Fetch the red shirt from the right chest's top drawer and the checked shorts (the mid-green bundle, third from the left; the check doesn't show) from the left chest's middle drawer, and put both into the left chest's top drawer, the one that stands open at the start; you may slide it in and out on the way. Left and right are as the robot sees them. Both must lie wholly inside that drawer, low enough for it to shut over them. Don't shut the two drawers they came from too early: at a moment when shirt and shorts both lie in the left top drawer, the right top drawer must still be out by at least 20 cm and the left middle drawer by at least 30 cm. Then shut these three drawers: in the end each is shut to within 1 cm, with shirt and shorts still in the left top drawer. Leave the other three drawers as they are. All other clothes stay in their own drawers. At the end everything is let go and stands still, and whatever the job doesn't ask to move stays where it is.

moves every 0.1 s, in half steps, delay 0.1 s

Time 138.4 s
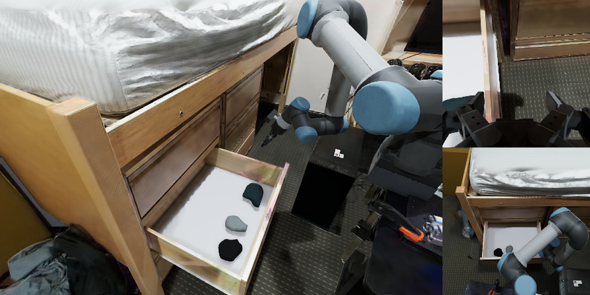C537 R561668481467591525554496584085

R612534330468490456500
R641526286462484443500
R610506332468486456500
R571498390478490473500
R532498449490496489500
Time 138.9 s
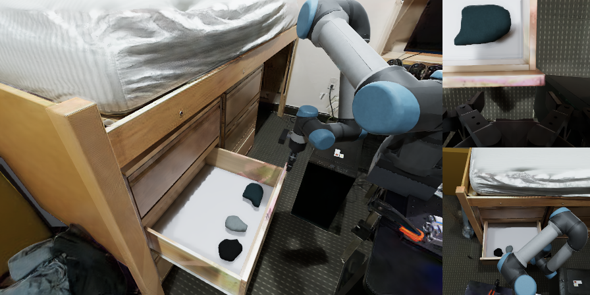C537 R587673442502600500545500589085

R509502484
R503502495
R501502496
R501502496
R501502496
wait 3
R499514498
R500524500
R498534501
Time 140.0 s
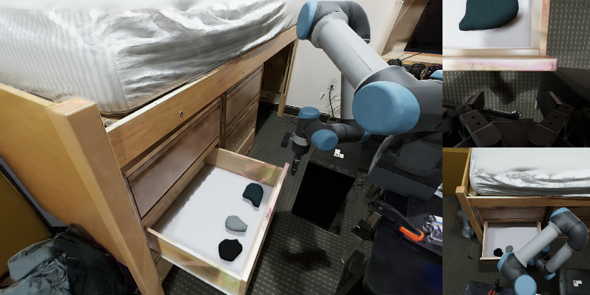C537 R588675441503600498545500589085

R498532501
R498532501
R500532500
R501524502
R489516506
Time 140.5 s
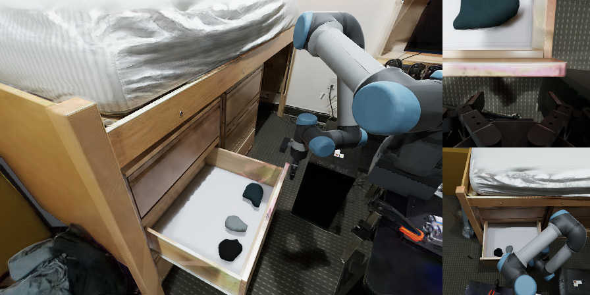C537 R588682440503600498545500589085

R480508511
R477504512
R479500513
R476498516503500503500
R471498520504500505500
